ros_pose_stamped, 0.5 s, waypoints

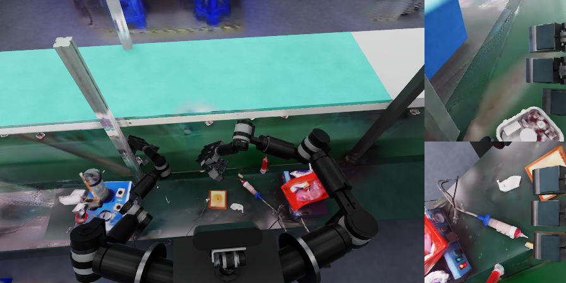R 374 -34 267, -45 -64 -62, -80 -1 60, 40, tips -112 -65 131, -108 -111 133, -84 -130 132, -60 -147 125. L 613 440 50, -64 43 -64, 47 87 11, 43, tips -109 59 135, -117 123 129, -83 130 132, -60 149 125. Camera -154 39 1380, 55 -3 -84, -8 -100 -1
right_pose: {position: {x: 0.3745, y: -0.0337, z: 0.2668}, orientation: {x: 0.711, y: -0.551, z: 0.019, w: 0.437}}
right_gripper: {position: 0.0404}
right_thumb: {thumb_x: -0.1120, thumb_y: -0.0651, thumb_z: 0.1306}
right_index: {index_x: -0.1080, index_y: -0.1109, index_z: 0.1334}
right_middle: {middle_x: -0.0839, middle_y: -0.1296, middle_z: 0.1322}
right_ring: {ring_x: -0.0601, ring_y: -0.1475, ring_z: 0.1246}
left_pose: {position: {x: 0.6128, y: 0.4403, z: 0.0498}, orientation: {x: -0.200, y: -0.883, z: -0.153, w: 0.397}}
left_gripper: {position: 0.0430}
left_thumb: {thumb_x: -0.1093, thumb_y: 0.0593, thumb_z: 0.1355}
left_index: {index_x: -0.1175, index_y: 0.1229, index_z: 0.1292}
left_middle: {middle_x: -0.0830, middle_y: 0.1299, middle_z: 0.1320}
left_ring: {ring_x: -0.0600, ring_y: 0.1488, ring_z: 0.1247}

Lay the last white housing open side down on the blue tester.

right_pose: {position: {x: 0.3745, y: -0.0335, z: 0.2670}, orientation: {x: 0.711, y: -0.551, z: 0.019, w: 0.437}}
right_gripper: {position: 0.0400}
right_thumb: {thumb_x: -0.1122, thumb_y: -0.0655, thumb_z: 0.1303}
right_index: {index_x: -0.1074, index_y: -0.1103, index_z: 0.1334}
right_middle: {middle_x: -0.0838, middle_y: -0.1294, middle_z: 0.1319}
right_ring: {ring_x: -0.0599, ring_y: -0.1472, ring_z: 0.1244}
left_pose: {position: {x: 0.6076, y: 0.4289, z: 0.0596}, orientation: {x: -0.208, y: -0.880, z: -0.166, w: 0.393}}
left_gripper: {position: 0.0414}
left_thumb: {thumb_x: -0.1092, thumb_y: 0.0589, thumb_z: 0.1357}
left_index: {index_x: -0.1174, index_y: 0.1228, index_z: 0.1293}
left_middle: {middle_x: -0.0825, middle_y: 0.1293, middle_z: 0.1319}
left_ring: {ring_x: -0.0599, ring_y: 0.1486, ring_z: 0.1246}
